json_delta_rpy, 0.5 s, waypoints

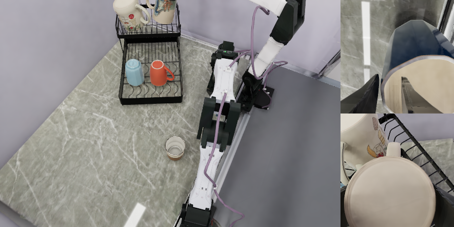R 445 -347 369, 96 4 -27, 0 -99 -14, 79. L 125 -165 99, 2 -26 -97, -100 -10 0, 27. Camera 32 390 862, 25 -44 -86, -88 -47 -1

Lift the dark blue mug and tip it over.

{"right": {"position": {"x": -5.3, "y": 0.2, "z": -39.9}, "rotation": {"roll": 0.1, "pitch": -1.8, "yaw": 0.1}, "grip": 0.44}, "left": {"position": {"x": 2.5, "y": 4.7, "z": 26.3}, "rotation": {"roll": 0.6, "pitch": -0.4, "yaw": -1.3}, "grip": 0.00}}
